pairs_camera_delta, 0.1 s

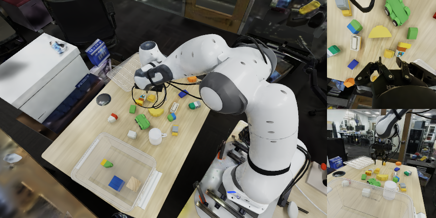R -66 -101 1043, 0 50 86, -99 -13 8, 57. Camera 939, 0 -51 -86

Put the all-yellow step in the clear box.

position x=+0 y=+2 z=+2 rotation rx=-0.4 ry=-6.4 rz=-10.9 grip=+8
